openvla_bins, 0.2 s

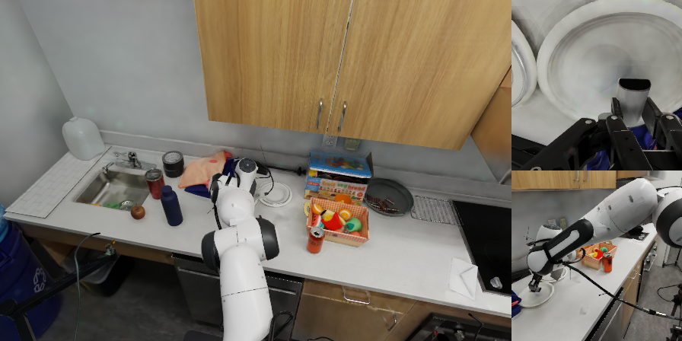R -82 112 1466, -14 39 91, -94 23 -25, 26. Camera 1122, 0 -74 -67

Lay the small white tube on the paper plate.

128 131 131 128 128 128 0
